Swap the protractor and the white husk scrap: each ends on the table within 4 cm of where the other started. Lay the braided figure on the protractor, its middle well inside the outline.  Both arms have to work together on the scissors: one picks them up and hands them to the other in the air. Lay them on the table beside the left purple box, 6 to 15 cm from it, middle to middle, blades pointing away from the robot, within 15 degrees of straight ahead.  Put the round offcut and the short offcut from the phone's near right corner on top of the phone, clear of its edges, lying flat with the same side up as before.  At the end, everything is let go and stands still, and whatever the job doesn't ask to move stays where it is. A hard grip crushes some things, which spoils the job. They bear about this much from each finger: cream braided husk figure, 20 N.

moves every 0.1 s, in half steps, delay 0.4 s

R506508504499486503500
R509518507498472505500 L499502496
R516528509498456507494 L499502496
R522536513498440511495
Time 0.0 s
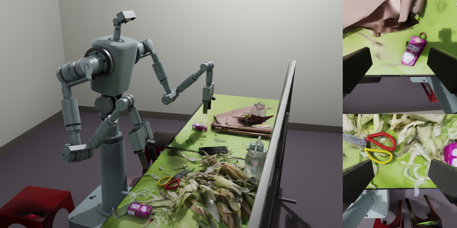C520 R475691594531595489465500406088e396682607 L561694787498600501466500406088e504672814

R524542514496432512493
R527546516496430512494
R528546517496430512493
R530544517498428511495
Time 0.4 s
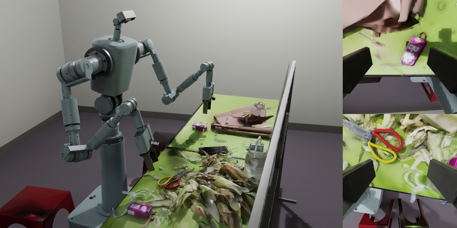C520 R478694596530595494485499401085e396681604 L561694787498600501466500406088e504672814

R534544517498432511495
R540544522496438512500
R537534518496458508500
R533522515498474505500
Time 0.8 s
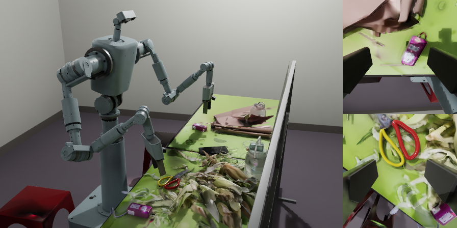C520 R485703599523597506539497408076e399677596 L561694787498600501466500406088e504672814

R514512510499486503500
hold
R496502500
R496502500
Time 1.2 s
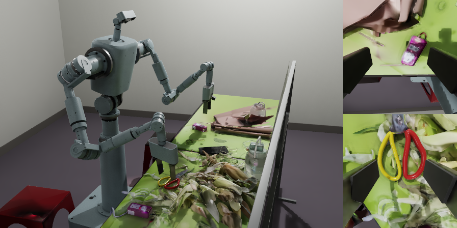C520 R494712603512599512574499433072e409673592 L561694787498600501466500406088e504672814

R496502500
hold
hold
R497516499501500502484
R495532498499502503484
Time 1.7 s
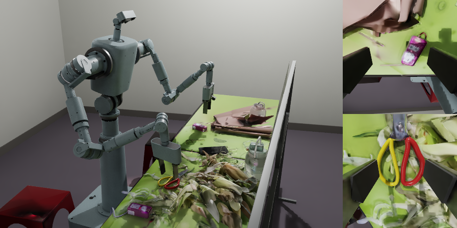C520 R497713605511599513578500438071e411673593 L561694787498600501466500406088e504672814

R493542498499502503485
R496546500500500500488
R496538501
R496526501
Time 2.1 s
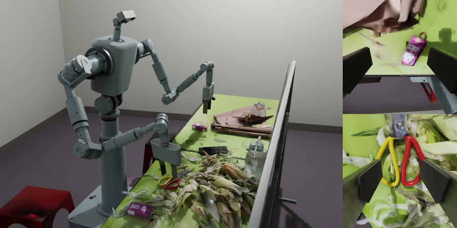C520 R497715604510599513578500438059e411673593 L561694787498600501466500406088e504672814

R500512500501500502474
R500502500501500502474
R499502496498500501490
R498500501500500500491
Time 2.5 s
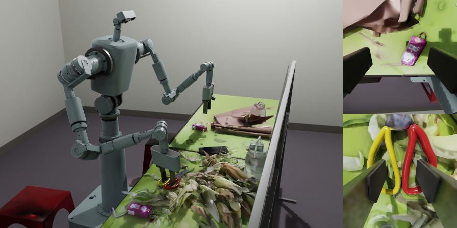C520 R496723604510599512578500437047e407675594 L561694787498600501466500406088e504672814

R498500501500500500491
hold
hold
hold
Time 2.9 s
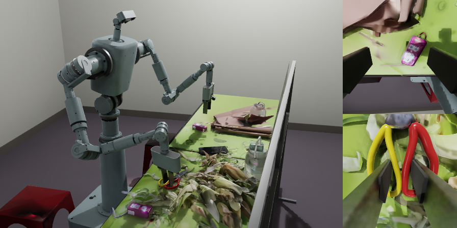C520 R496724604510599513578500437030e407675594 L561694787498600501466500406088e504672813

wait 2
R488492485 L493496481
R477484472 L489492464
R479454478 L483486436
R488422492 L477480415
R506410528499508498490 L473482397500498500500
R518412561499516498490 L469486388501496502500
R524446594499526498490 L468492384500494504492
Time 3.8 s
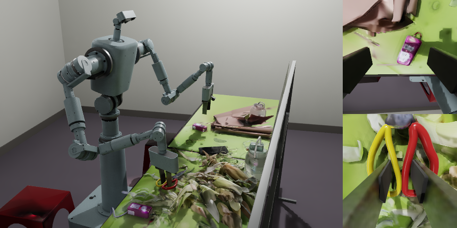C520 R493723601509599512578500437030e405674592 L559694783498600501466500406088e504672811

R529482613499536498490 L469496386500492504492
R528494622501536497490 L469498386500492504492
R528494622501536497490 L467498387501492504493e501476444
R526496623502536499490 L467498387501490504492e506474453
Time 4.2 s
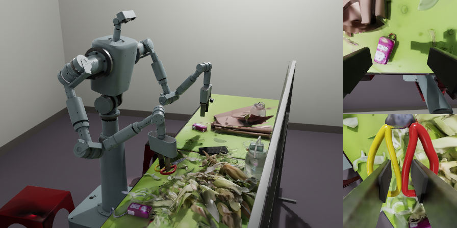C520 R493704609510599511571501429030e413673595 L553690760496600502469501405085e504669794

R527496624502536499490 L469498388501492504493
R526494623500536500490 L467498388501492504492
R526494623500536500490 L467498387500490504494e507462449
R526494623502536499490 L467496387500490504492e515458454
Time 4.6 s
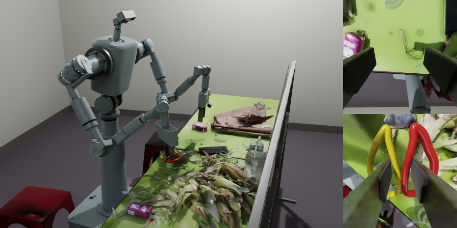C520 R499703634514599507547500412030e423677614 L546690735493600502477500403073e502665778

R523494621500536500490 L471498391501492504493
R522494611500532500490 L472496402501494502493
R520496599501528497490 L477496415501494502495e546442481
R514496572500520500490e521484535 L484498440501494502500e541452489
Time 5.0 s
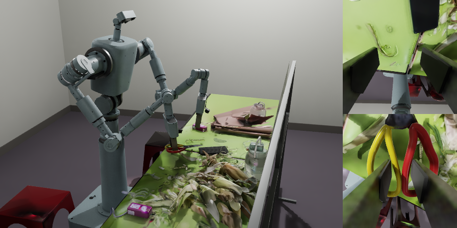C520 R504702660515599503519500402030e429677636 L539690710490599501485500401063e502657766

R508496550501514502490e524484508 L491500463
R507498519499506498490 L496498482
R502498506 L498498494e511490500
Le510494505
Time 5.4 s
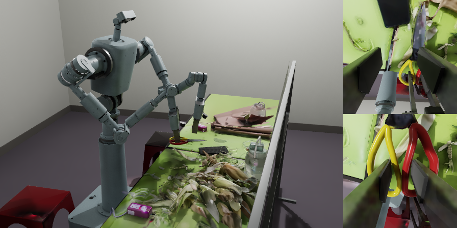C520 R508702683516599500495501400030e433674653 L533690689487599501490499400055e508647759

hold
hold
hold
hold
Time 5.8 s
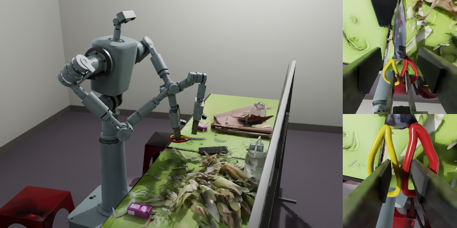C520 R509701687516599499490500400030e436672654 L532690686487599501491500400055e510643758

hold
L500516500500498500495
L502530499500494500495
L501546502503494501500e516504522
L498558501503494501500e522502526
L503546503
L501534504
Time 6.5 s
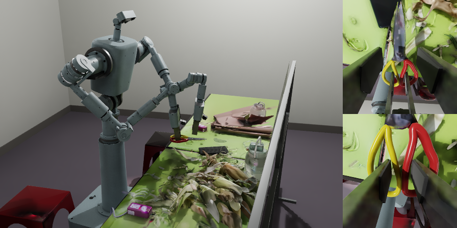C520 R509701687516599499490500400030e436672654 L533691686488599501492500400051e511644759

L499518503500500500467
L501504502500500500467e514494510
L500500500500500500484e515490507
L503500501500500500489
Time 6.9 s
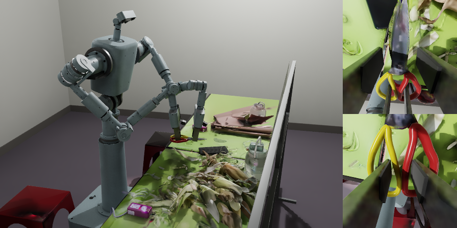C520 R509701687516599499490500400030e436672654 L533701685488599501496501400051e513645763

L500500500500500500489
L500500500500500500489
hold
hold
